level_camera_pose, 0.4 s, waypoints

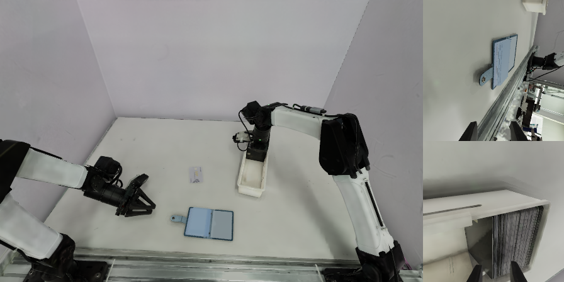R 213 590 656, 15 92 37, 23 -40 89, 23. L -189 599 368, 88 47 -8, 47 -88 -4, 30. Camera 664, 1 65 76, 100 -2 0
R553647414515592537523460589023 L453650342588547492547412496030

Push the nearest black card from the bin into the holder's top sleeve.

R552649416513590541524457587024
